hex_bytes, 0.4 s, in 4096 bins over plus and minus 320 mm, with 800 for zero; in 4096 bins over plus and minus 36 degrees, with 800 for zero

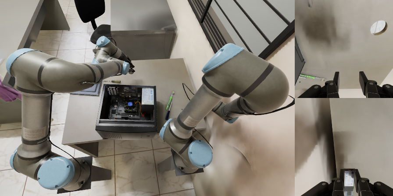R 451 930 512, -1 99 14, -100 0 -8, 21. L -57 825 726, 56 82 7, -12 -1 99, 41. Camera 980, 6 87 50, 100 -6 0

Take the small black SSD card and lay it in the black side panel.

800800800800800800FF77DE7EB80A8057F67F28B4
